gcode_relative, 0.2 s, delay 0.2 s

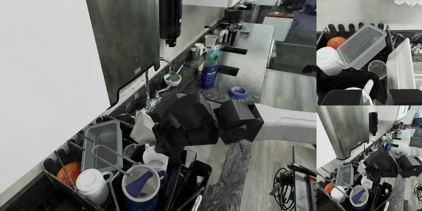R 591 206 355, 83 1 -55, 0 -100 -1, 6. Camera 420 497 784, 40 -68 -61, -87 -49 -2

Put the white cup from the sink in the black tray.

G91 G1 X0.0 Y-0.4 Z-5.6 A0.1 B0.1 C-0.2 S1.6
